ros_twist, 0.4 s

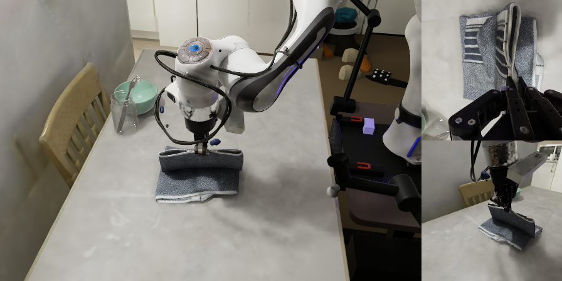R 598 225 145, 0 -24 -97, -9 97 -24, 9. Camera 482 1018 862, 9 -75 -65, -99 -12 0

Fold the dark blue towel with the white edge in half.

twist: {linear: {x: -0.009, y: 0.083, z: -0.120}, angular: {x: -0.02, y: -0.01, z: -0.01}}
gripper: {position: 0.000}
